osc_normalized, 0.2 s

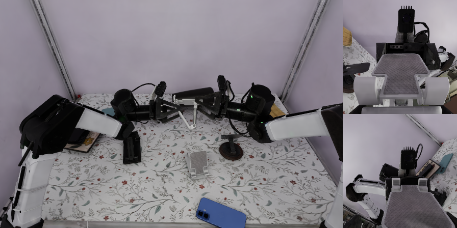R 374 -73 249, 25 97 6, 61 -11 -79, 94. L 372 -2 220, -6 -99 13, -59 13 79, 66. Camera -172 1 668, 76 3 -65, 3 -100 -1

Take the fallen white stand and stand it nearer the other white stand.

[0.010, 0.044, 0.002, 0.000, 0.000, 0.000, -0.99, 0.000, 0.000, 0.000, 0.000, 0.000, 0.000, 0.48]
